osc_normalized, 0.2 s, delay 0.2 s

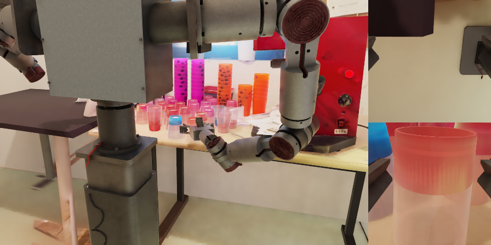R 450 -54 65, 86 50 -13, 50 -86 2, 73. L 308 471 184, -3 1 -100, 0 -100 -1, 82. Camera -682 -428 456, 89 33 -30, 34 -94 -1

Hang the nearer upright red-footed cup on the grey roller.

[-0.016, -0.007, 0.075, 0.000, 0.000, 0.000, -0.99, 0.000, 0.000, 0.000, 0.000, 0.000, 0.000, -0.99]
